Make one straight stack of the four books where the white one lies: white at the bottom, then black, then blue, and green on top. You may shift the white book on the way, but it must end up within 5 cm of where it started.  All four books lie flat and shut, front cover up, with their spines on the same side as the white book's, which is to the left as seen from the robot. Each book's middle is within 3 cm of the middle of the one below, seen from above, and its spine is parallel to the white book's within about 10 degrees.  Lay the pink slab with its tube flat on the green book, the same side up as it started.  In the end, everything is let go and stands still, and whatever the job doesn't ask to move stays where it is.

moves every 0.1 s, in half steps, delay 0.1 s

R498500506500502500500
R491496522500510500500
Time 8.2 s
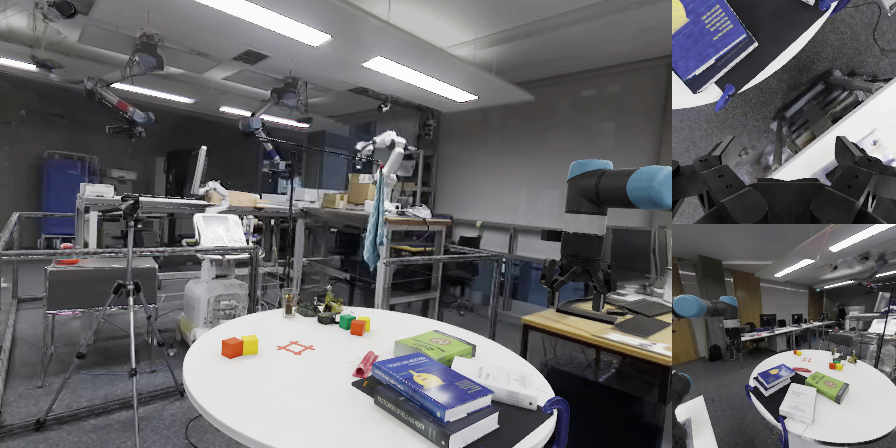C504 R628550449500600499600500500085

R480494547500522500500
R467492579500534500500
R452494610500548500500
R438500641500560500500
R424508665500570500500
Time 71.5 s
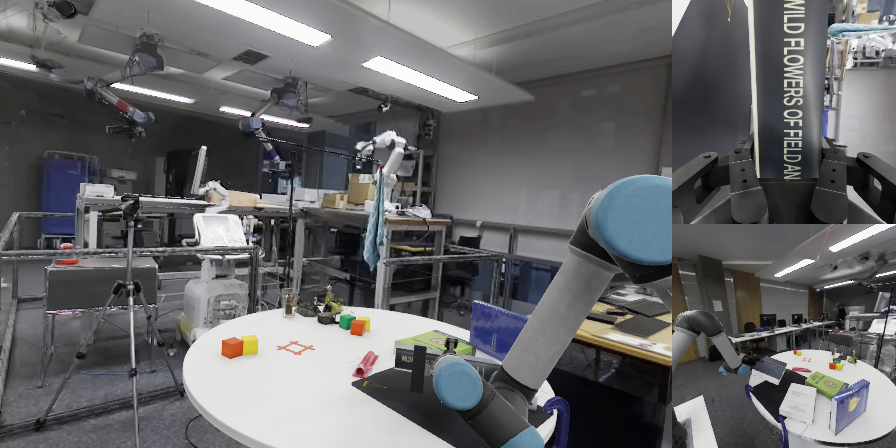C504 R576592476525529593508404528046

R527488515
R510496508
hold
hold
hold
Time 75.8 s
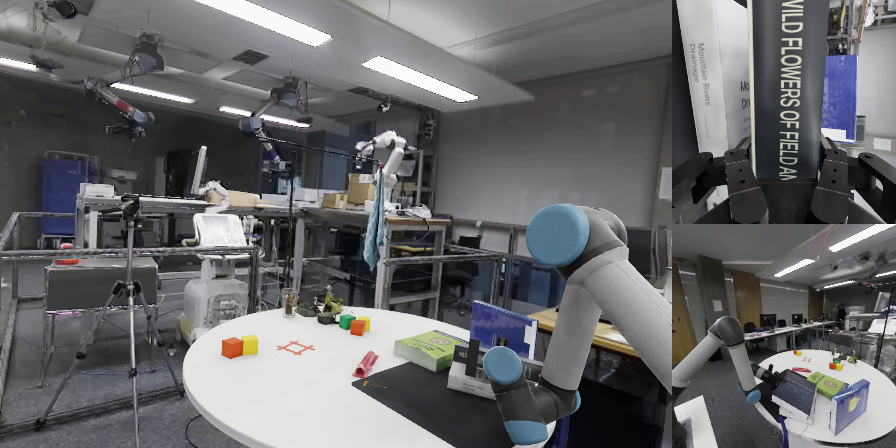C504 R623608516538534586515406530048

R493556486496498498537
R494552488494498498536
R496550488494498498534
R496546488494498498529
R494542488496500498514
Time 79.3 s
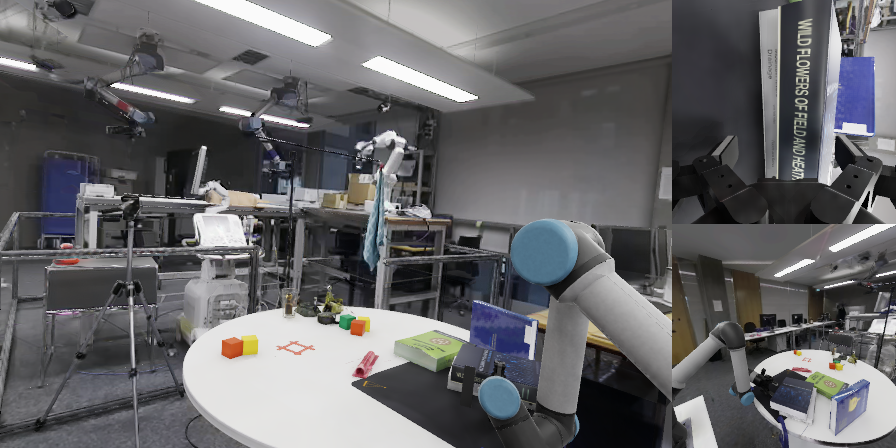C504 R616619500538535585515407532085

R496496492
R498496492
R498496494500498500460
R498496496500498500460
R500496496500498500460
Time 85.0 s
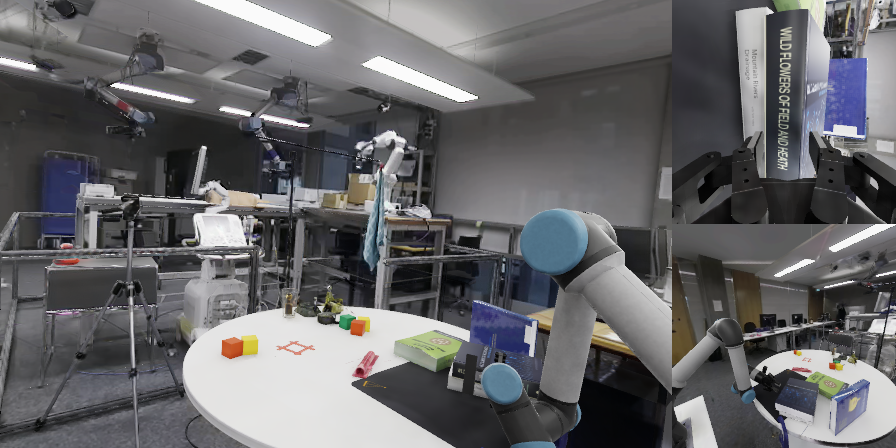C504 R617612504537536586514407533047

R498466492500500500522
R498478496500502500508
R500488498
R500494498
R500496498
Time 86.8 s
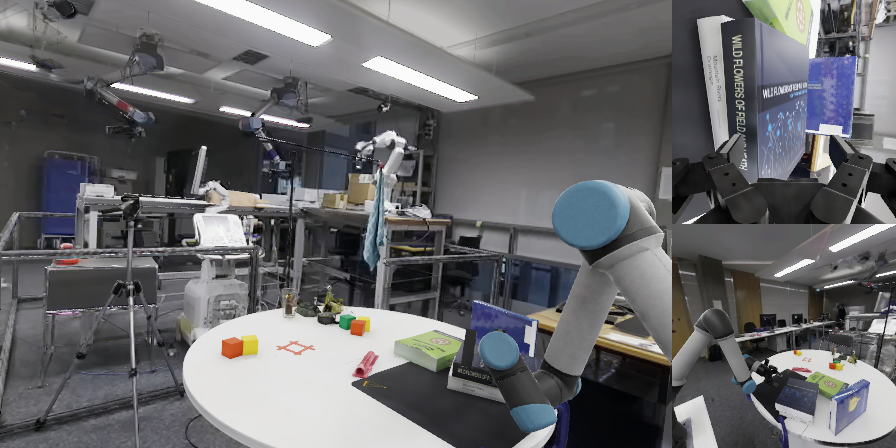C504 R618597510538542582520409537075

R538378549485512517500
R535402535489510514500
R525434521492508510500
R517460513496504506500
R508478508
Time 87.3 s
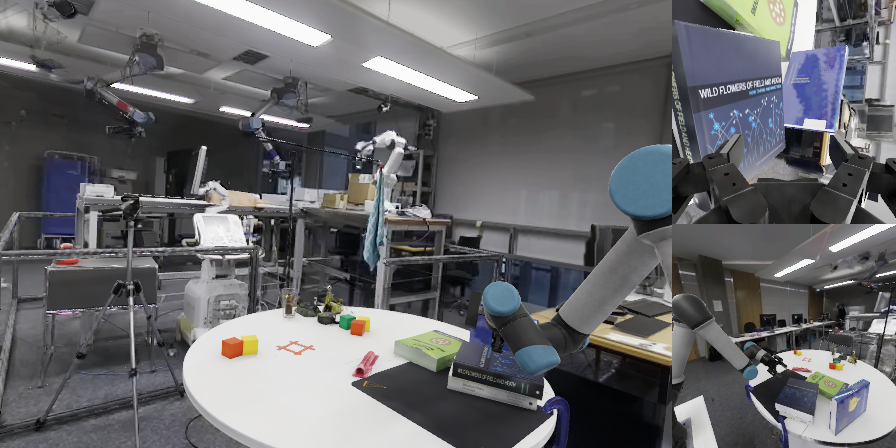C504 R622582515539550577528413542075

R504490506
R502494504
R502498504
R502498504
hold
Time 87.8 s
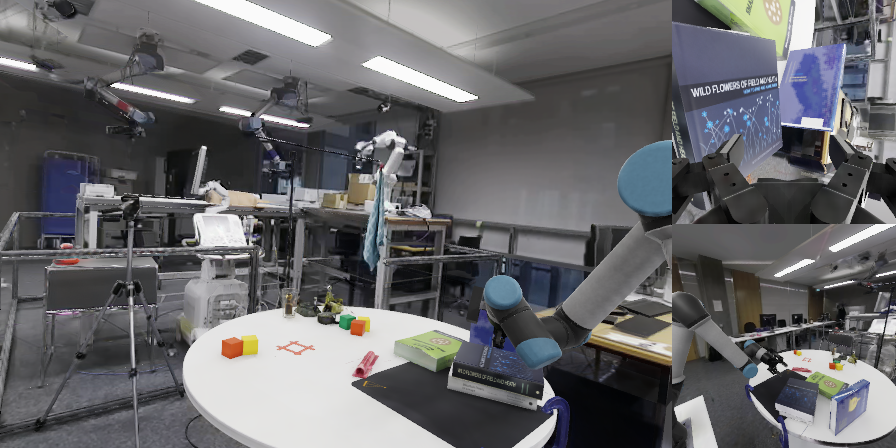C504 R623581516539550577528414542075

R500500506
R497504520496502502500
R492508540492502502500
R487514565488504506500
R484522593484504509500
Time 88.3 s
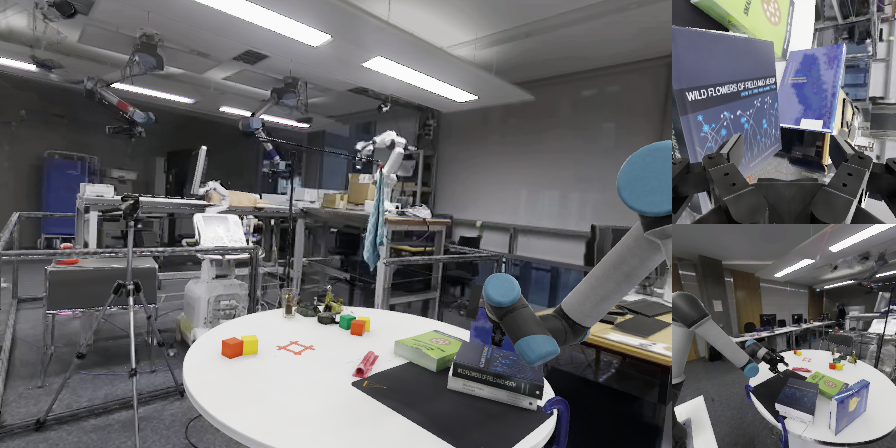C504 R622581519539552576530415543075

R483528619478506511500
R486532641474508513500
R490534659471510517500
R499534672467512519500
R509532682465516523500
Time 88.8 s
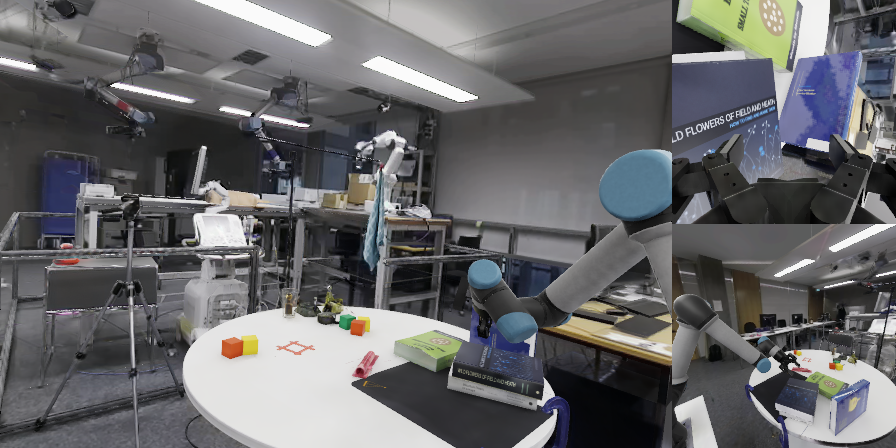C504 R620584539538563568537422551075

R521530685461518526500
R535526685459520528500
R549520680457524532500
R563514670457526534500
R574506657457528536500
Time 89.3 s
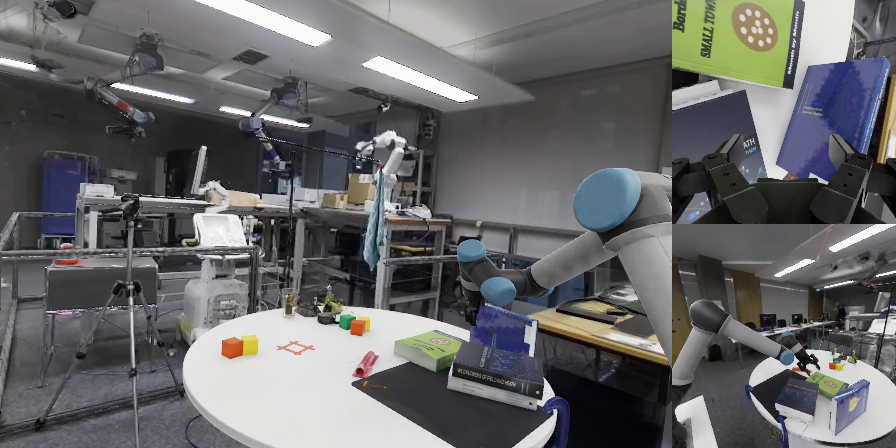C504 R624587567533580550553440561075

R584498641457530536500
R593492622457532538500
R598486604459534538500
R601480586459534538500
R601476568461536538500
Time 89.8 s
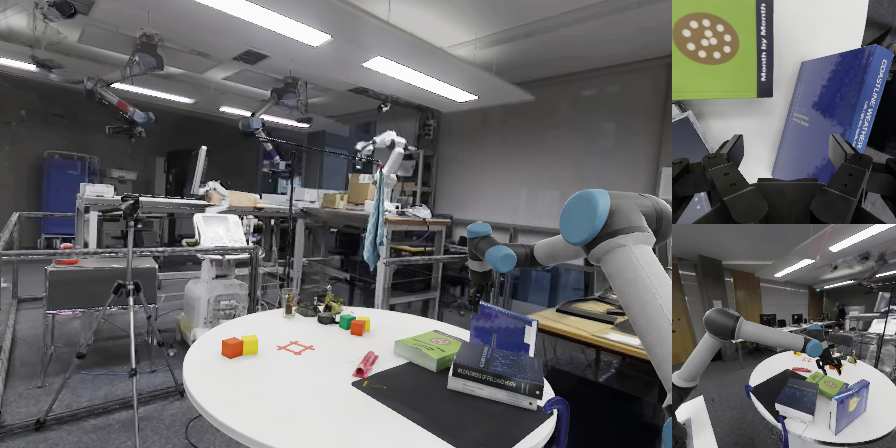C504 R636585586524593529570463561075

R598474552465534535500
R592472538467534533500
R583472527471530529500
R575474517475528527500
R562478510479524523500
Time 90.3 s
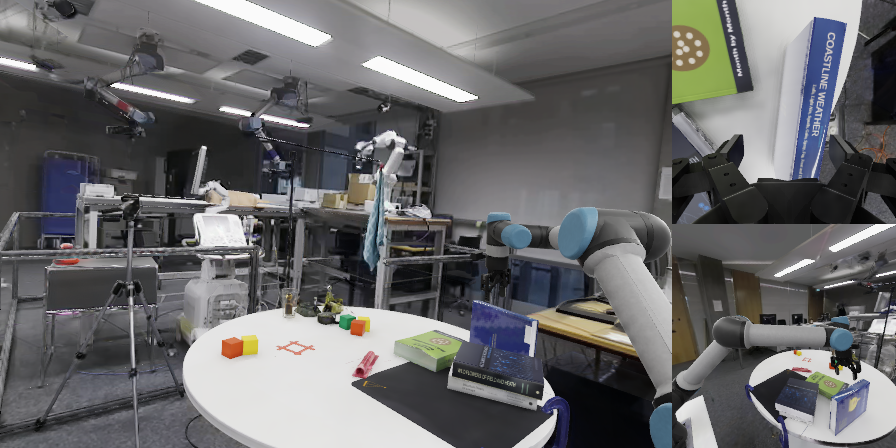C504 R650579594510599510584487552075

R550484504483520519500
R536492501486514513500
R522500499490510508500
R512506500494506504500
R504510500
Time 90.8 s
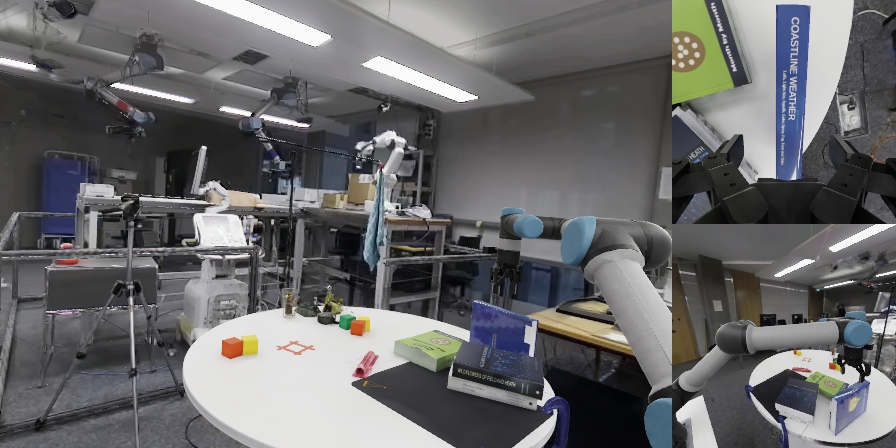C504 R658575595501600502590498544075

R500512500
R500512500
R498512500
R498508500
R498506500
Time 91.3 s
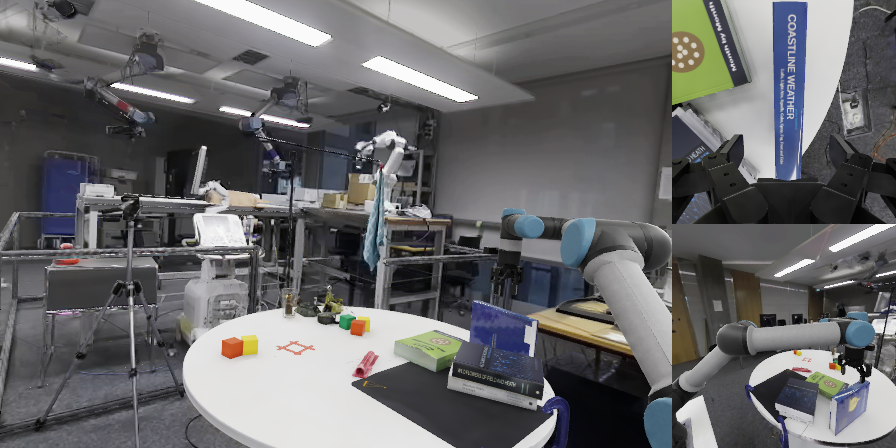C504 R658576595500600500590499543075

hold
hold
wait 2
R500510500
R500522500
R500534500
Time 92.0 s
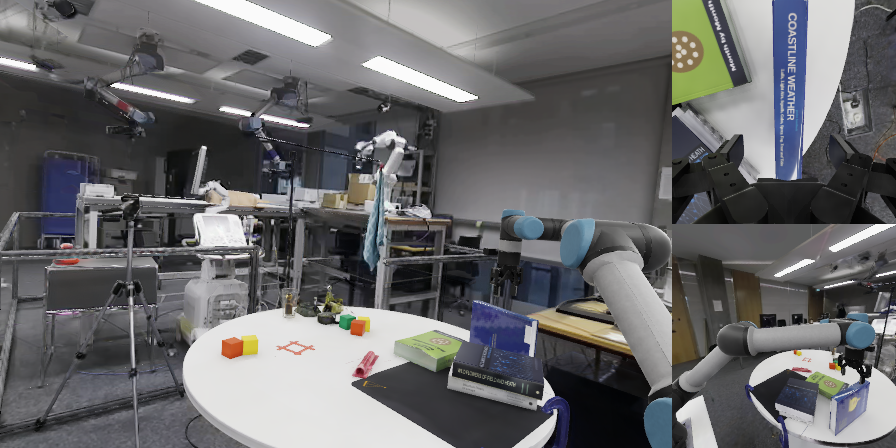C504 R658577595500600500590500543075

R500540500
R500544500
R500546500
R500548500
R500544498
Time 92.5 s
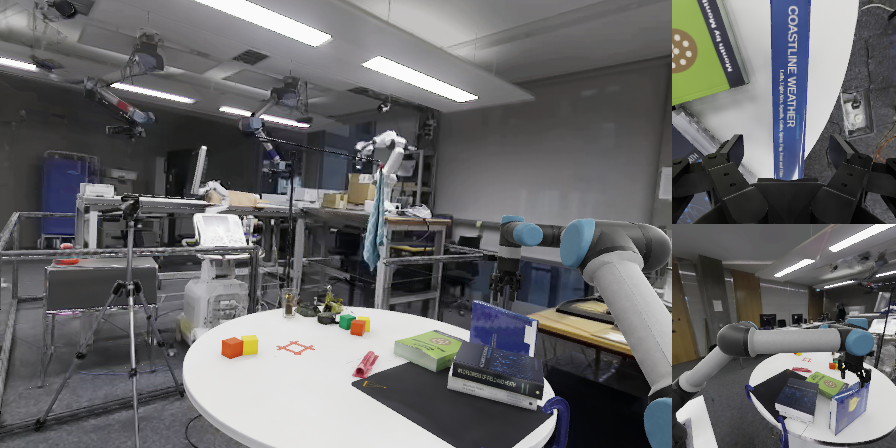C504 R658583595500600500590499543075

R500546498
R500548498
R500550498
R500552498
R500550498
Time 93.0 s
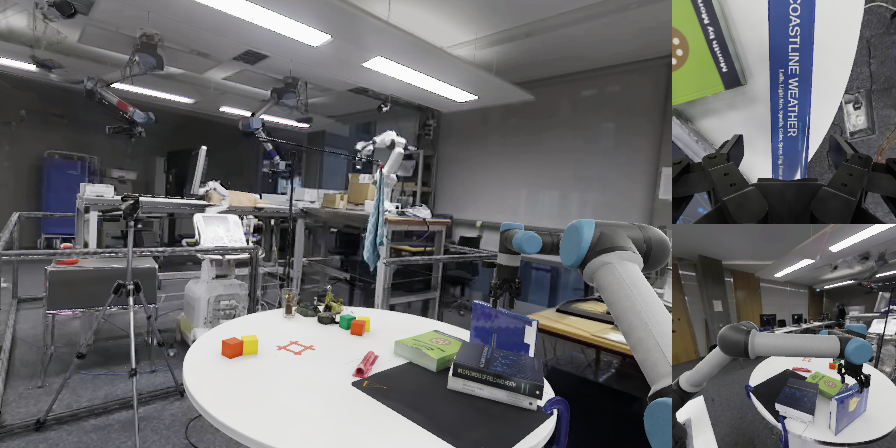C504 R658589595500600501590499543075

R500548498
R500546498
R500542500
R500538500
R500530500
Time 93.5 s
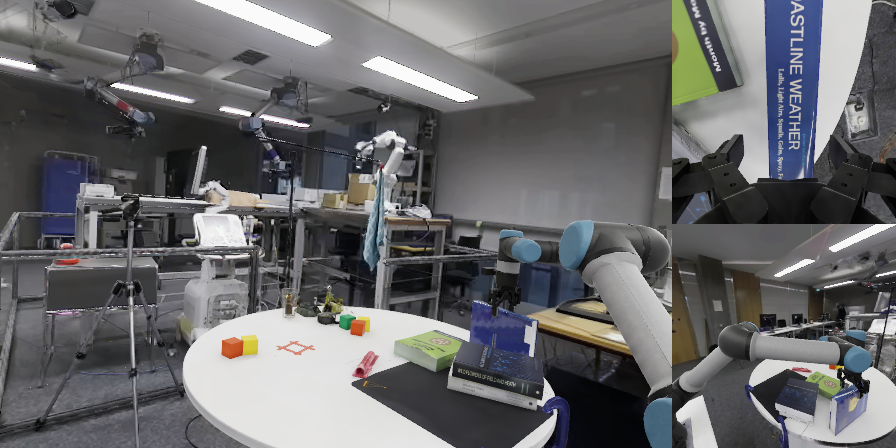C504 R658596595500600501590499543075

R500520498
R500514498
R500508498
R500506498
R500504498498498500460
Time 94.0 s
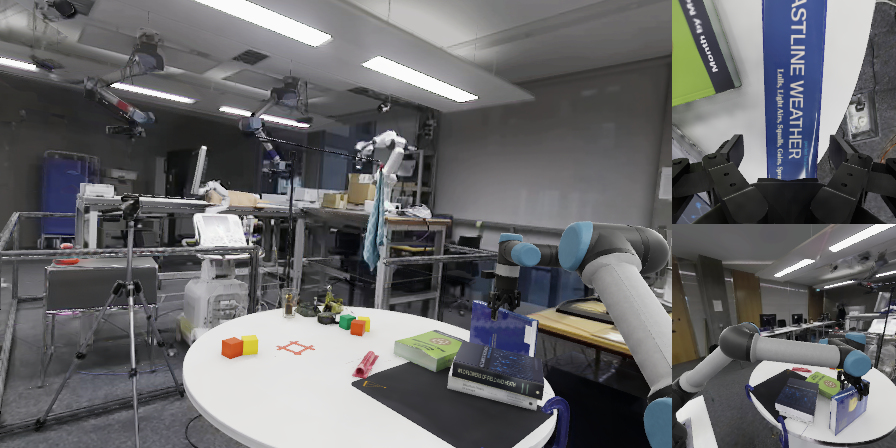C504 R658598595500600501590499543075

R500504498498498500460
R500502498498498500460
hold
R500498500500500500460
R500498502500500500460
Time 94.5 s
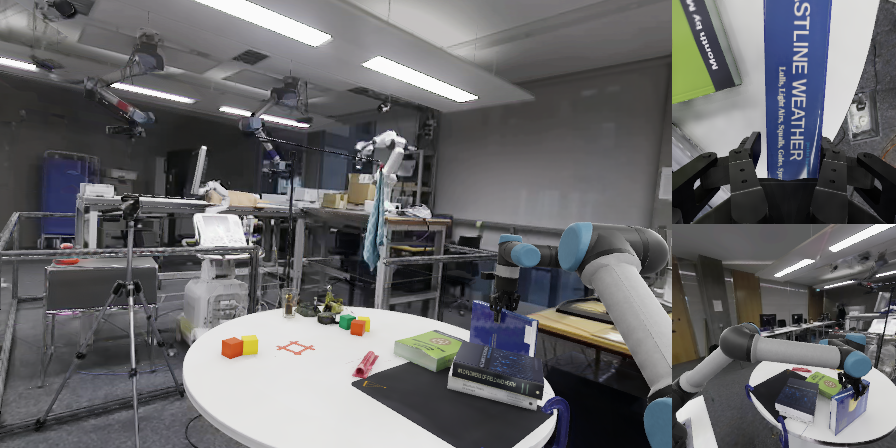C504 R658599595500600500590500544041

R498498502500500500464
R498498502500500500465
R498498502502500500466
hold
hold
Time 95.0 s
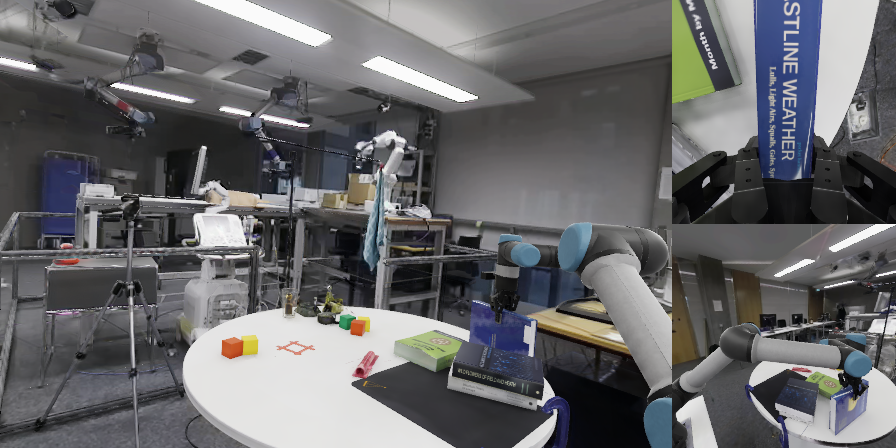C504 R658599595501600499590500544035

hold
hold
R500486498
R500474498
R500462498
R500450498
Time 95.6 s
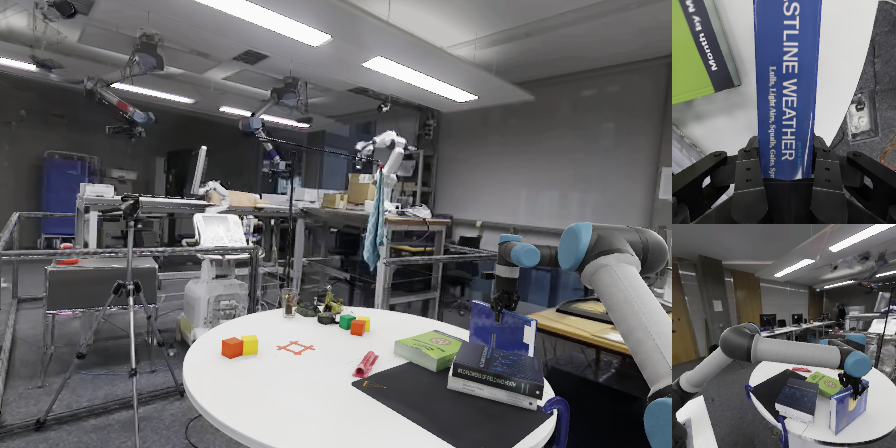C504 R658599595501600499590500544035

R500440500
R500446502
R500454504
R500462504
R500468504
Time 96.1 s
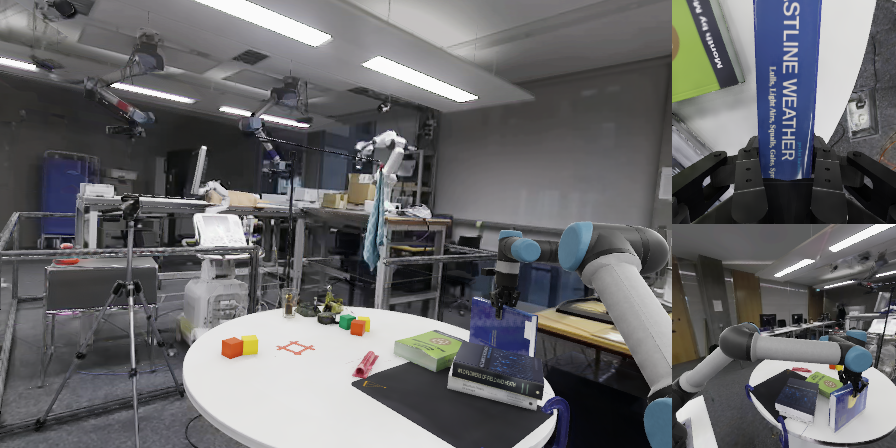C504 R658595594501600499590500544034

R500472504
R500474504
R500476504
R500482502
R500488502
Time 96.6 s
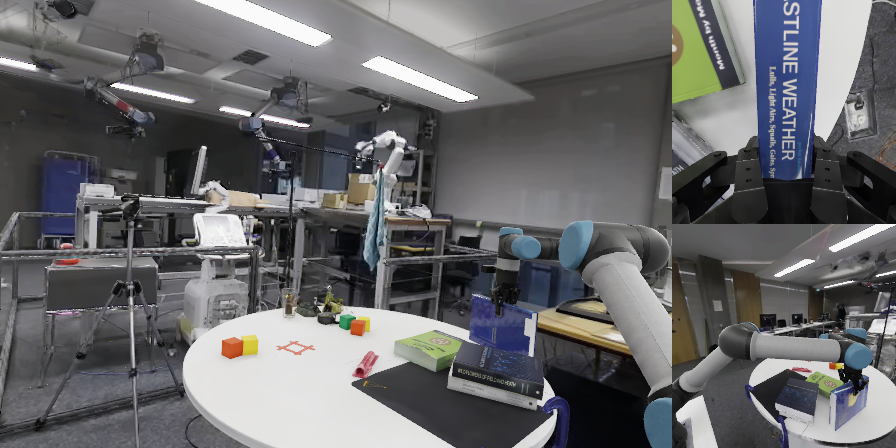C504 R658592595501600500590500544034

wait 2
R500506500
R500506498
R500506498
R500506498
R500506498
R500506498
R500504500
hold
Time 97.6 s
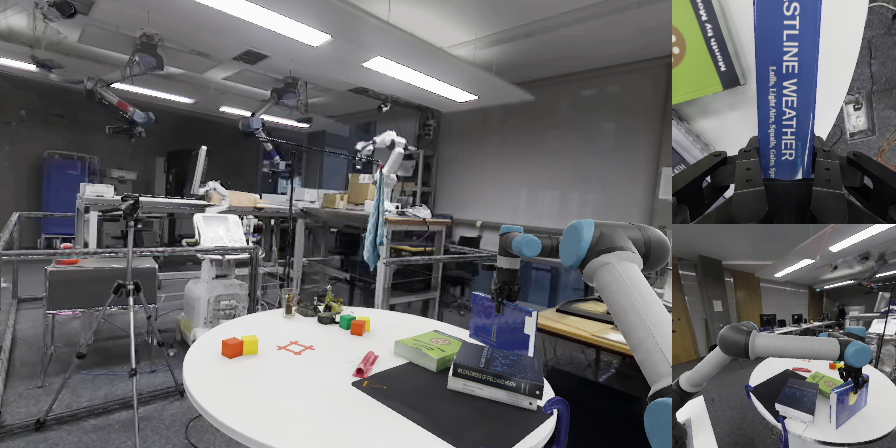C504 R658591595501600500590499544034

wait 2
R498500498
R490496494504496496490
R478490489510490490490
R463478479515484481490
R449464468523476475490
R436452454531472469490
R427440437537468463490
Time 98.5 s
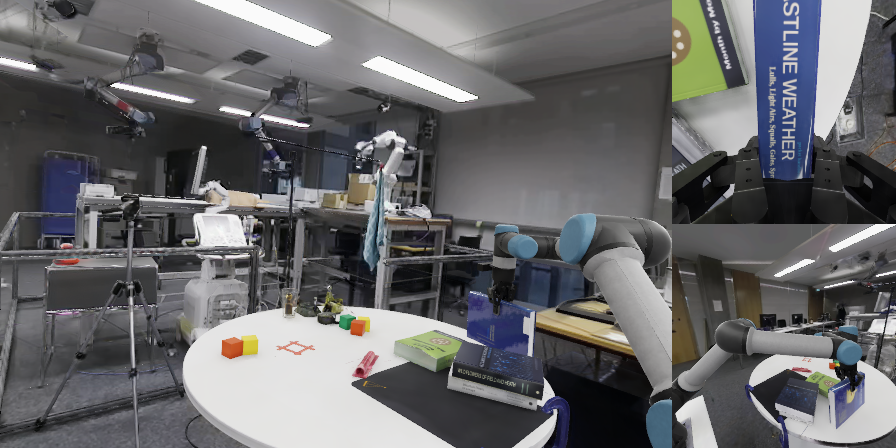C504 R653589592508599507586489550034

R421430417542466458490
R418420397546464456490
R421414375548466454490
R426408357550468454490
R436408342550470456490
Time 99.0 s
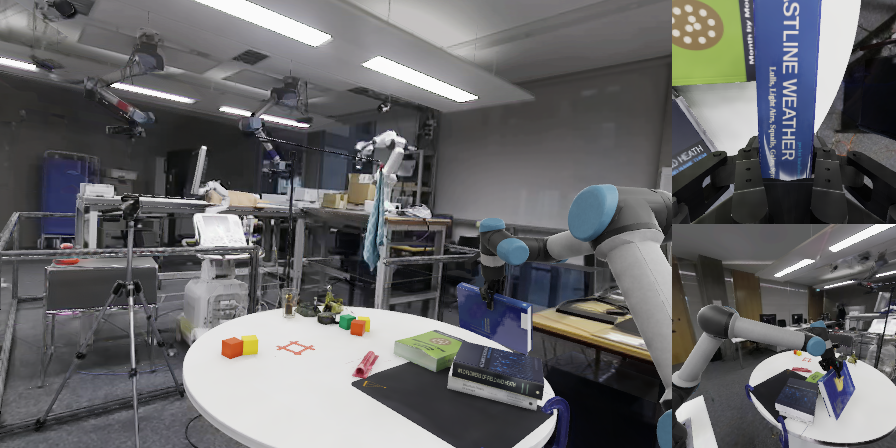C504 R642581580524593529572463558034

R447408332550474458490
R459414327547478462490
R473420333543482468490
R484432345539486472490
R493444368531490479490
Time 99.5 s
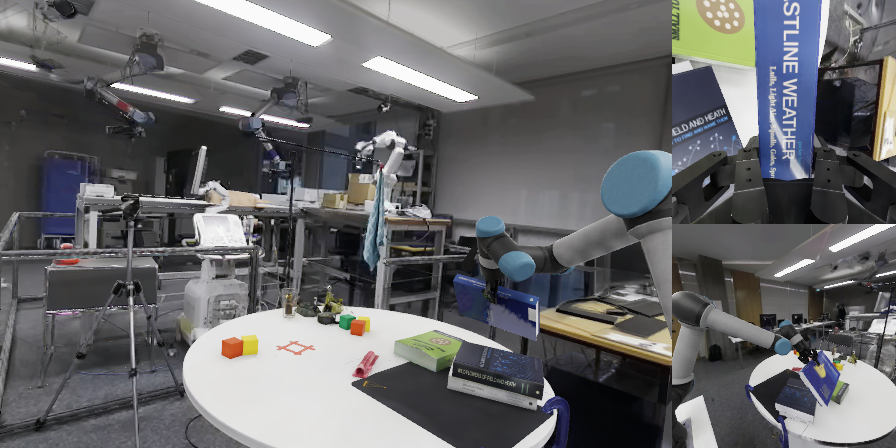C504 R634567554537575556553434554034

R498458400523494485490
R501470434516496489490
R502480462510498494490
R503488480506500496490
R502492490
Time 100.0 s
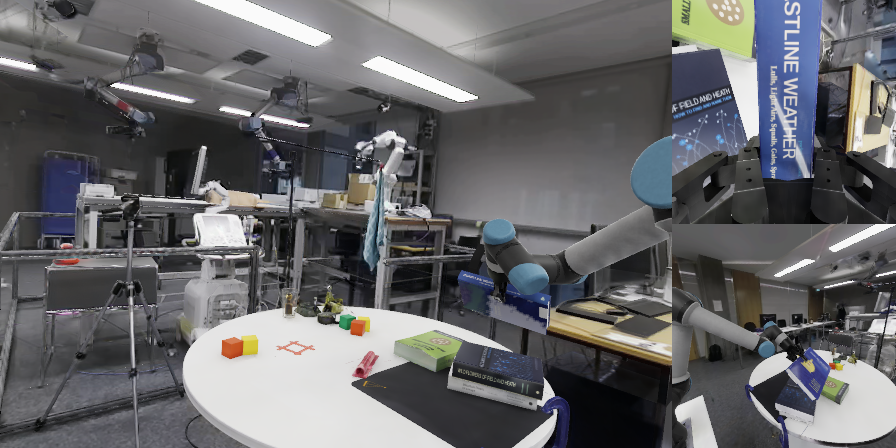C504 R633563542539567563547426549034

R502494496
R502494498
R502496500
hold
hold
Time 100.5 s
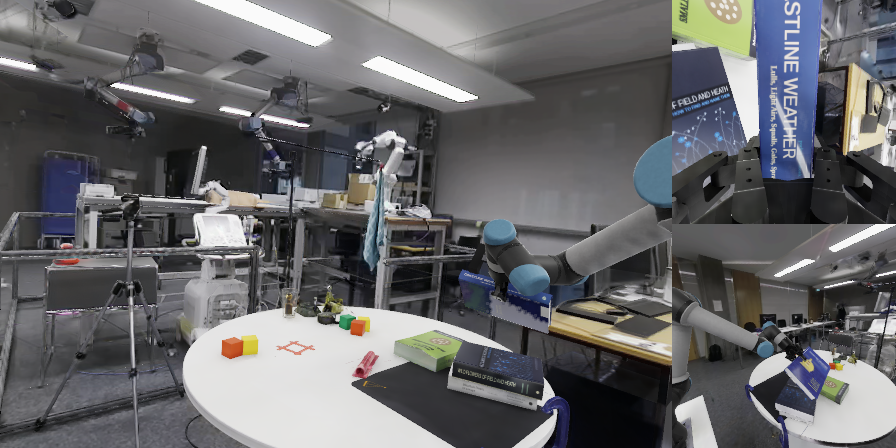C504 R633562541540566564546425548034

R498504502
R492512502502496498490
R484524501506494494490
R472540499510490490490
R462556494513486485490
R453570486515484481490
R449582474519482479490
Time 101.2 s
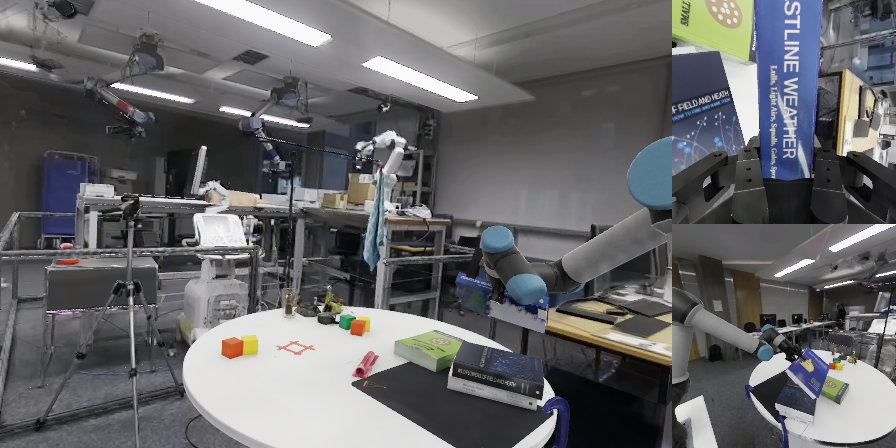C504 R631565541540561568542422546034

R446588460521482477490
R448594446523482475490
R453594432523482475490
R459592420523484475490
R466588407523486475490
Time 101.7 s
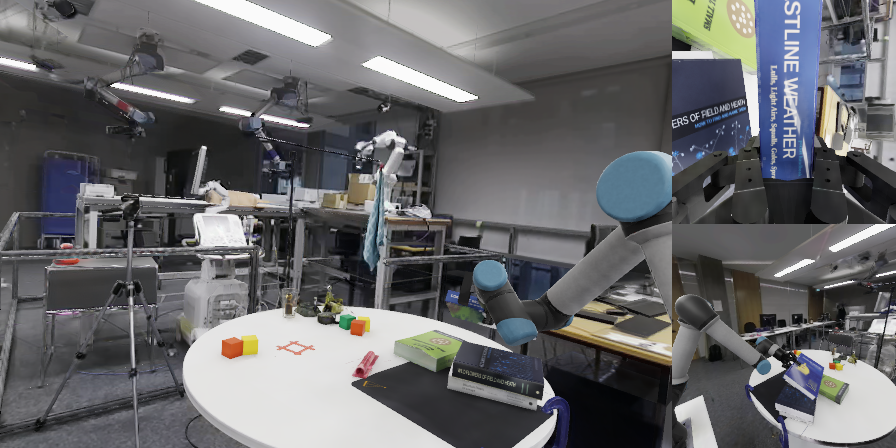C504 R622578534539546579527412538034

R474580401523486477490
R484574399521488479490
R490564400519490481490
R496556408515492485490
R501546422512494488490
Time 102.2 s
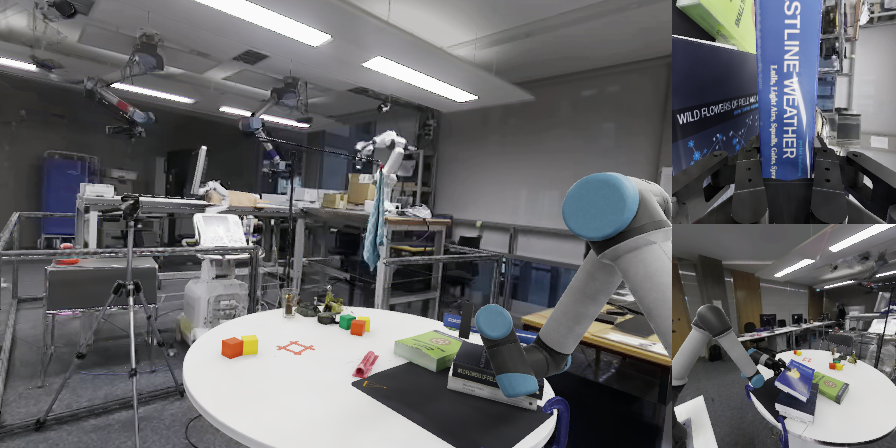C504 R619587521539533586516406529034

R502534442508496492490
R502526462504498494490
R501518478
R502514488
R500512494
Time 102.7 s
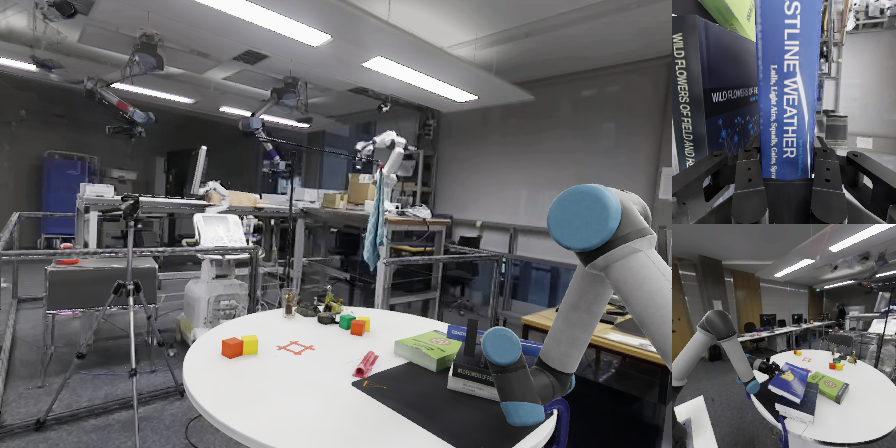C504 R619591513538527588512404525034

R500512496
R500510498
R500508500
R500504500
hold
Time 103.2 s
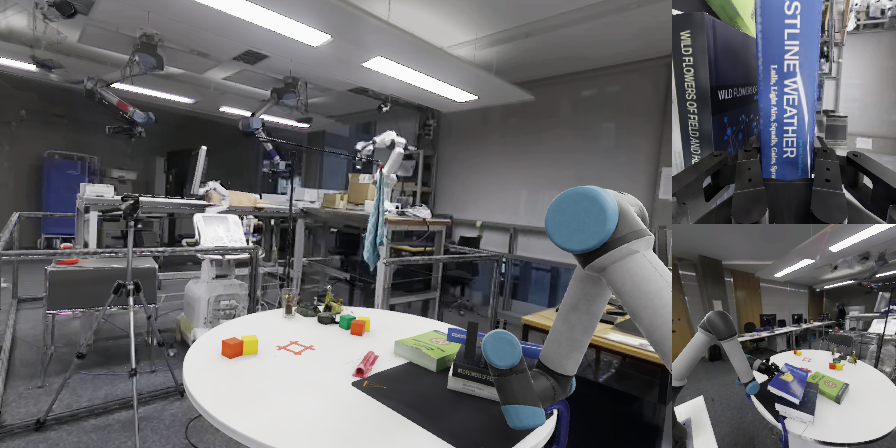C504 R619592512538528588511404525034

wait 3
R500510500
R500522500
R500534500
R500542498
R498540500
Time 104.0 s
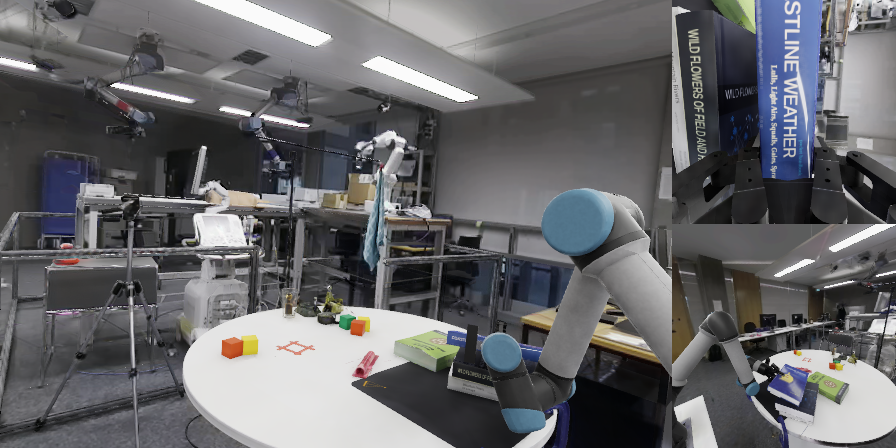C504 R620595512538528588511404526034

R498538496
R496538494
R494538492
R494544490
R494544490500500498540
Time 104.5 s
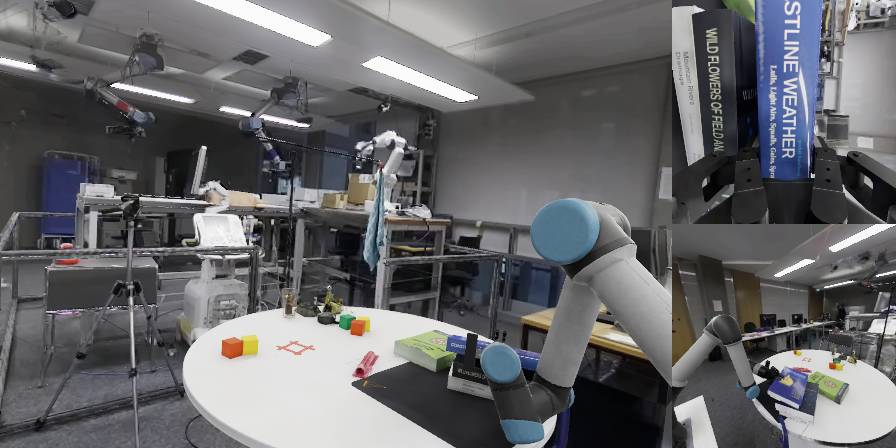C504 R619600512538527588512404524035

R494544490498500498540
R494542490498500498539
R496540490498498498539
R496538490498498498533
R496534490498500500518
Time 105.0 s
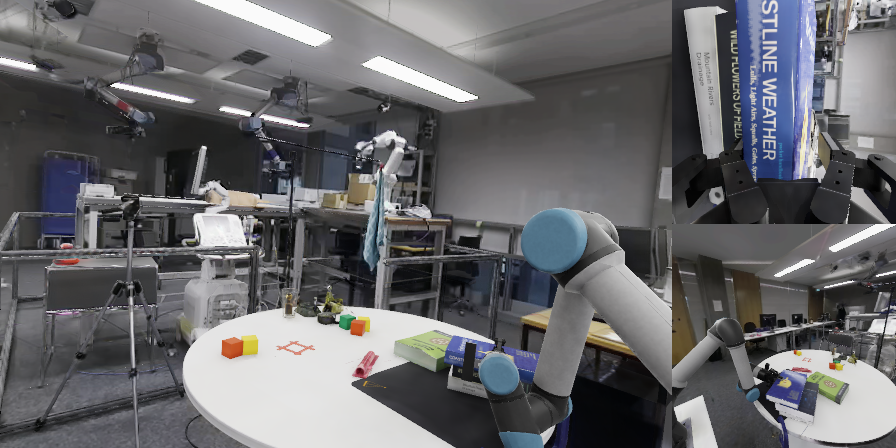C504 R619605510539527588511404525065

R496526492
R496520494
R498514496
R498510498
R494506488
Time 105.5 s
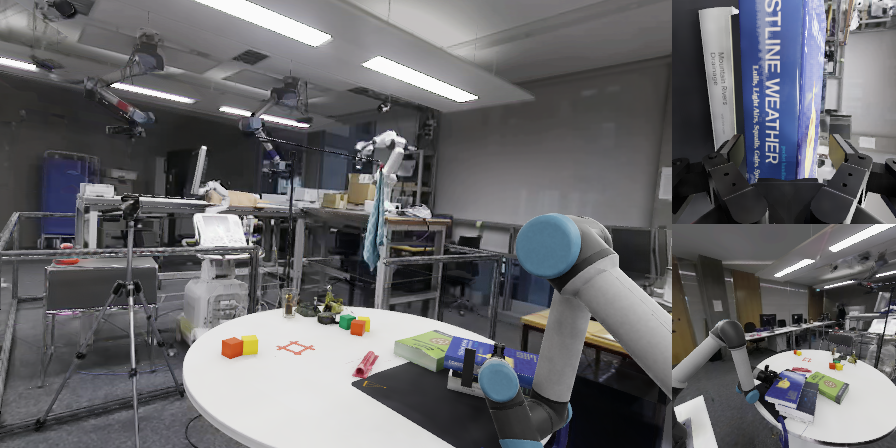C504 R618608509539527588512404525075

R491504478
R487502468
R484500461
R482498457
R485498463
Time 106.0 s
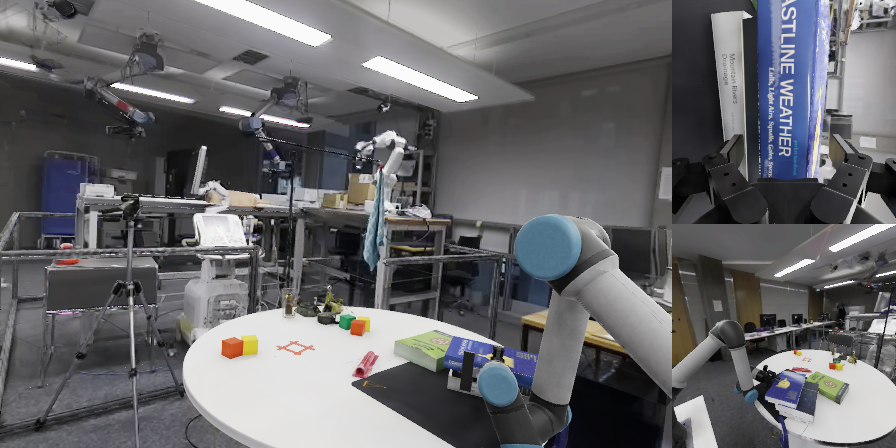C504 R616609506539528588511404525075

R485494463
R484492461
R484490459
R482488457
R482488457
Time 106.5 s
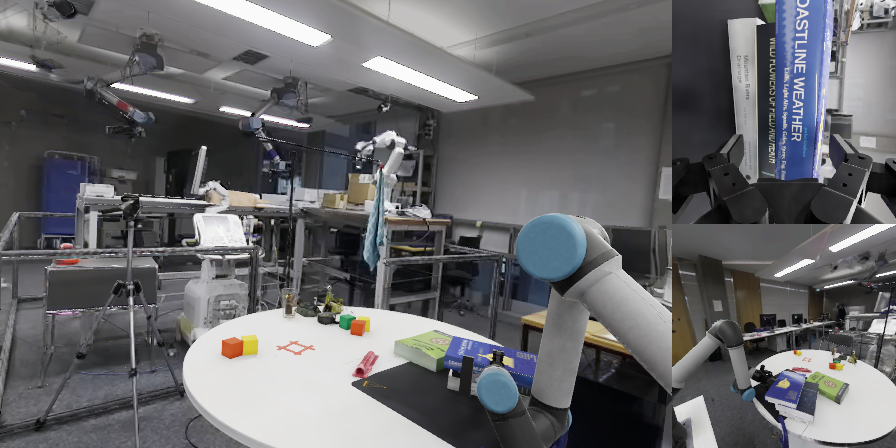C504 R614609499539528588511404526075

R487488467
R491488476502498500460
R495490486502498500460
R498490494502498500460
R500492498
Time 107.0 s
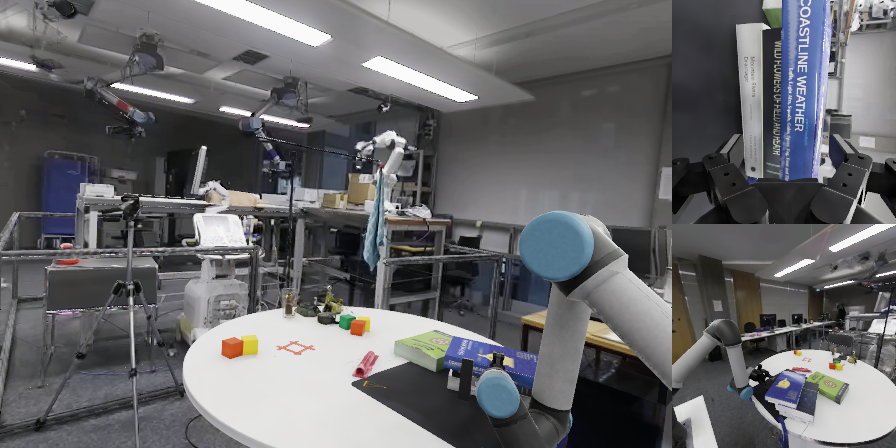C504 R612609495538528588511404525061

R500494500500500500460
R500494500500500500460
R500496500500500500465
R500496500500500500465
R500498500500500500477
